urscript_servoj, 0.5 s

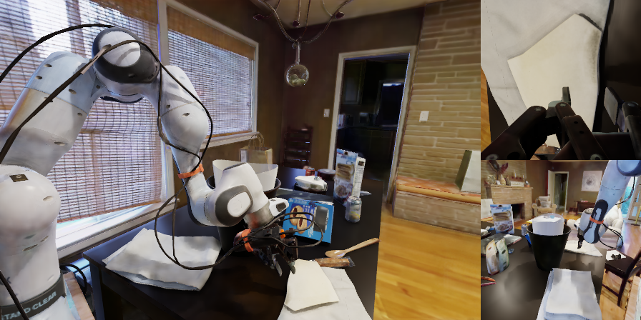R joints 9 29 -35 -136 -16 184 -26, 528 -278 81, 26 -37 -89, -33 83 -44, 40. Camera -2 -594 538, 71 68 -21, 69 -72 1
servoj([0.1537, 0.5106, -0.6091, -2.3678, -0.2711, 3.2064, -0.4606])
rq_move(139)

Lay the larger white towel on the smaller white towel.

servoj([0.1367, 0.5364, -0.5990, -2.3356, -0.2842, 3.2076, -0.4801])
